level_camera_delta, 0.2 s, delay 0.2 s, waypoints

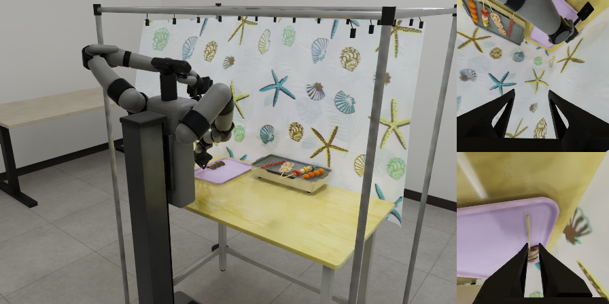R -135 819 2022, 3 88 47, -73 -30 61, 18. L -95 393 1812, 38 65 66, -92 23 31, 60. Camera 858, 0 34 94, 100 0 0

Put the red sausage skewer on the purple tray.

R517472493499500497501 L500500500499500500501
